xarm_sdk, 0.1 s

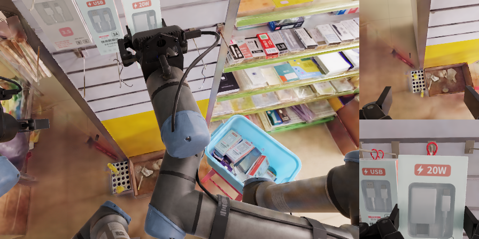R 481 -7 1522, 97 21 -7, 21 -98 -1, 75. L 380 369 1278, 48 0 -88, 1 -100 1, 88. Camera 55 -48 1869, 46 -4 -89, -9 -100 0
right.set_servo_cartesian([481.4, -6.9, 1521.7, -170.1, -85.9, 2.4])
right.set_gripper_position(728)
left.set_servo_cartesian([379.7, 368.9, 1277.8, 179.6, -28.8, 0.6])
left.set_gripper_position(850)

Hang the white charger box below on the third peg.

right.set_servo_cartesian([505.7, -3.1, 1515.5, -6.1, -87.3, -161.6])
right.set_gripper_position(720)
